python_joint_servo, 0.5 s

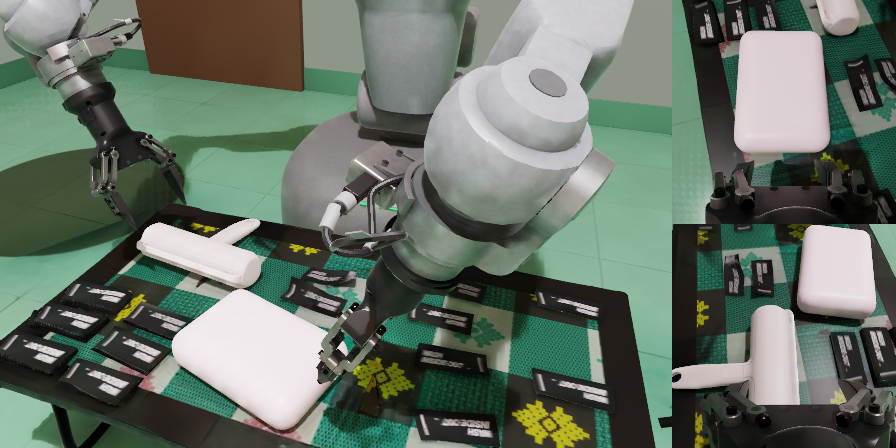R joints 31 28 -81 86 41 -12 -52, 507 -230 104, 11 53 -84, 99 -13 5, 92. L joints -23 -79 78 -18 -38 -11 81, 657 101 92, -10 -40 -91, -97 24 0, 63. Camera 997 224 490, -78 -30 -55, -35 94 0
right.servo_j([0.545, 0.494, -1.418, 1.495, 0.724, -0.203, -0.913])
right.gripper.move(0.092)
left.servo_j([-0.403, -1.385, 1.369, -0.318, -0.672, -0.189, 1.408])
left.gripper.move(0.063)

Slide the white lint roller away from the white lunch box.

right.servo_j([0.515, 0.440, -1.386, 1.472, 0.708, -0.147, -0.992])
left.gripper.move(0.064)
